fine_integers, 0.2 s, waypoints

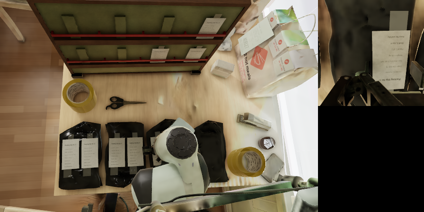R 547 -212 71, 4 1 -100, -26 97 0, 64. Camera 469 -108 899, 28 -9 -96, 14 -98 13
54708,-21190,7098,-4077,30780,81,6420

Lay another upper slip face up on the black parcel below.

55134,-20813,8050,-3762,29517,308,8800
